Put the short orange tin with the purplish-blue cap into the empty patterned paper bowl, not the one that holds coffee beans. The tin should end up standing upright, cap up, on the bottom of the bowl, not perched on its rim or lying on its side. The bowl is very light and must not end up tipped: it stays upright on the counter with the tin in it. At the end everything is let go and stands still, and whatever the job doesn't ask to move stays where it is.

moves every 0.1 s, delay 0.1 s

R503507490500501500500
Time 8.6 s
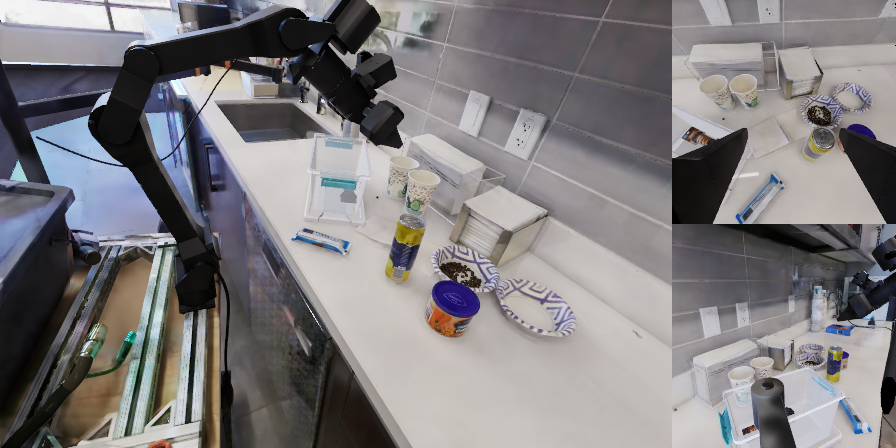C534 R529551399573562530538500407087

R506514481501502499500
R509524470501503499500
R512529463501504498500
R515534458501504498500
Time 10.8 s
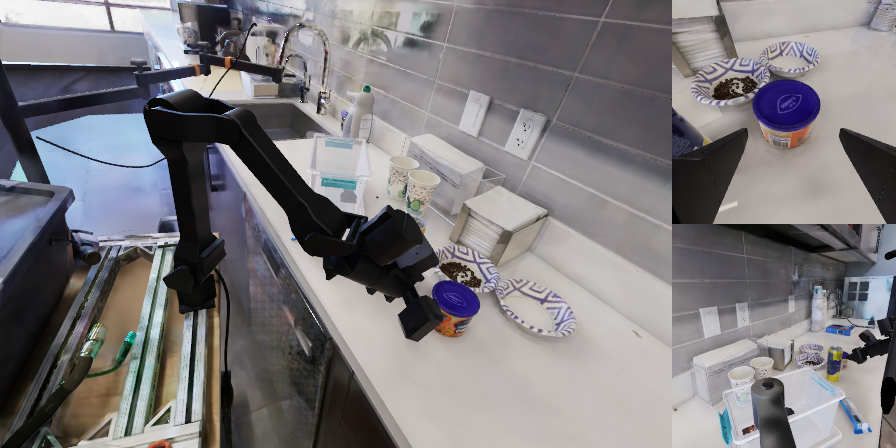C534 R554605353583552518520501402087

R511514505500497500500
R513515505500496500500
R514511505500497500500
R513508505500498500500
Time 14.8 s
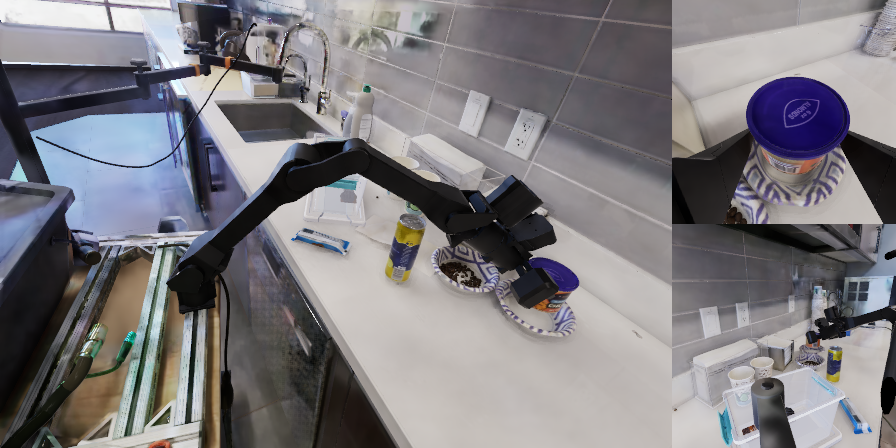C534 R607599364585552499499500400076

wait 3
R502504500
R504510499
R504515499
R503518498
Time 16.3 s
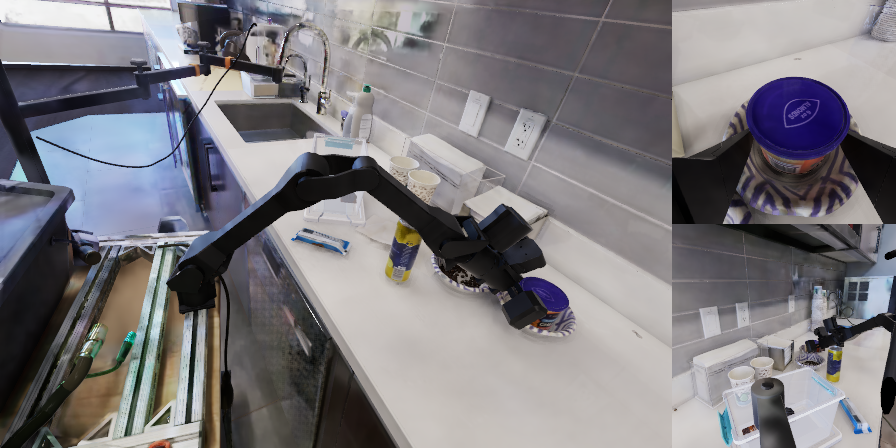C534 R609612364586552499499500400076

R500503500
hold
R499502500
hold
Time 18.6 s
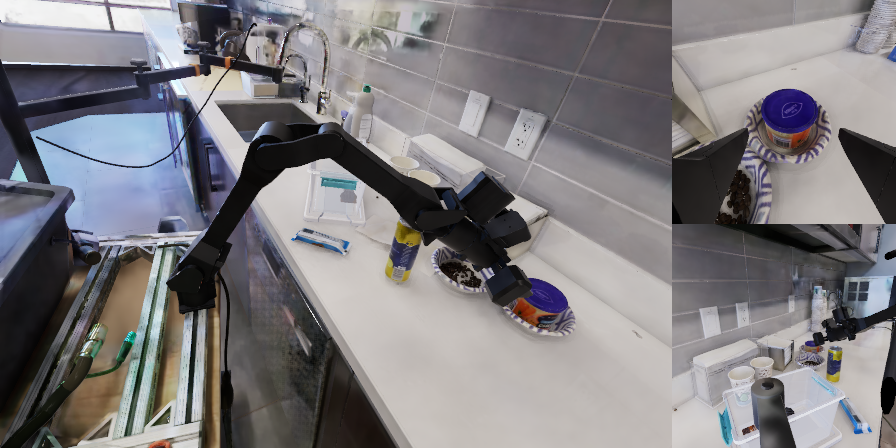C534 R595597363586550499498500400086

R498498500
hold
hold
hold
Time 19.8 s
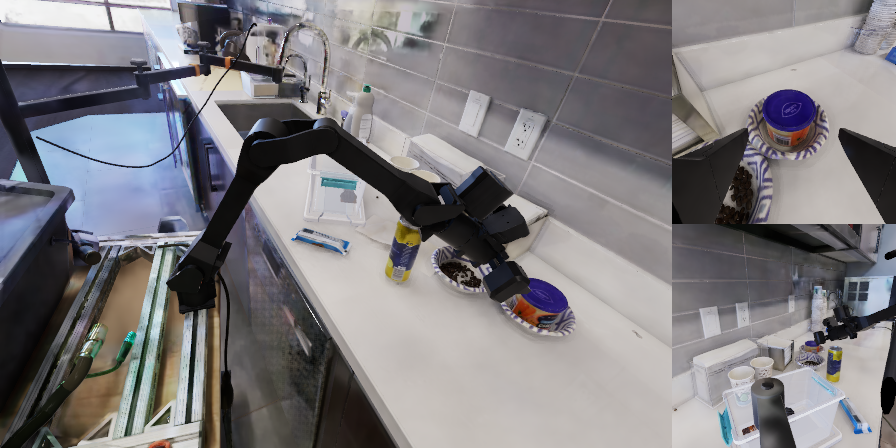C534 R594596363586551499499500400086

hold
hold
hold
hold
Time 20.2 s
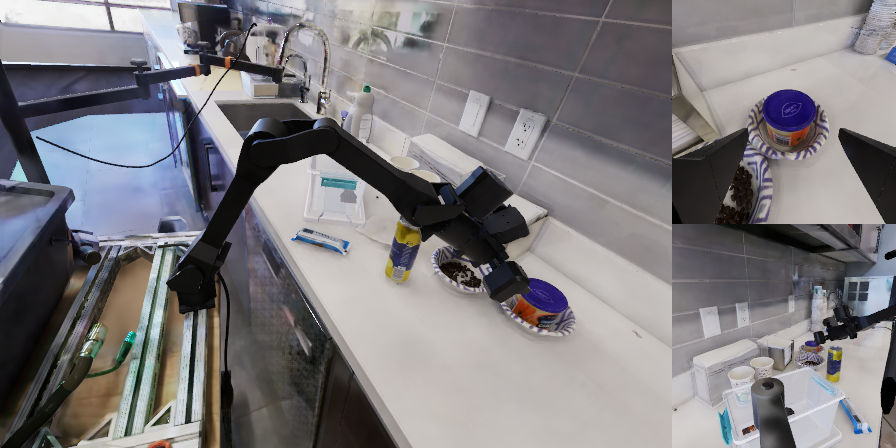C534 R594596363586551499499500400086

done
